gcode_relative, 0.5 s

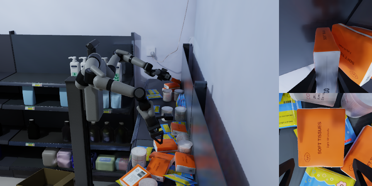R 454 -509 86, 36 9 -93, 24 -97 0, 89. L 515 432 125, 70 49 -52, -43 -29 -85, 28. Camera 473 -1756 788, -9 94 -34, 100 9 0

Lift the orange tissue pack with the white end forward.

T1 G91 G1 X2.2 Y6.3 Z-4.2 A-0.9 B-1.5 C-0.2 S90.0
T2 G91 G1 X-0.5 Y-0.5 Z-1.0 A0.0 B-0.1 C-0.1 S0.0
